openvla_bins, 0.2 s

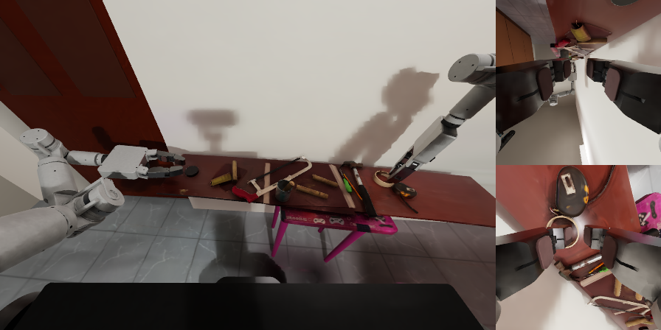R 670 58 746, -4 70 72, -66 52 -54, 34. L -289 3 709, 98 9 20, -7 -73 68, 44. Base. Camera 633, 0 -71 -70

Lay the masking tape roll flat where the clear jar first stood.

125 128 130 123 126 117 82 128 128 128 128 128 128 112 128 128 128
